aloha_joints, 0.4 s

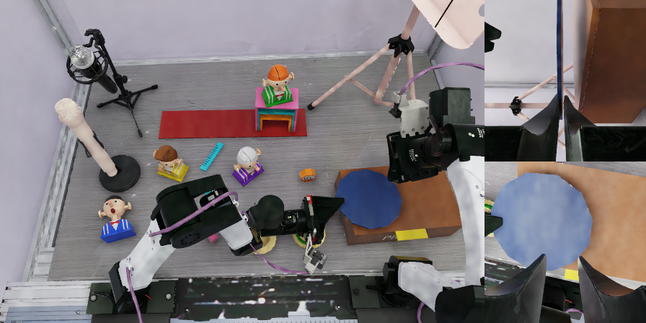R joints -5 63 69 -71 -11 -15, 209 -299 211, 42 16 -89, 23 -97 -7, 31. L joints -67 127 48 80 20 91, 188 -190 104, 6 -100 -1, 0 0 -100, 3. Camera -167 13 957, 49 3 -87, -2 -100 -4
[-1.165, 2.218, 0.831, 1.396, 0.342, 1.586, 0.03, -0.087, 1.103, 1.198, -1.241, -0.200, -0.265, 0.36]

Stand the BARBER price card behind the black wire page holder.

[-1.066, 1.963, 0.645, 1.388, 0.362, 1.246, 0.00, -0.089, 0.858, 1.102, -1.068, -0.415, -0.316, 0.37]
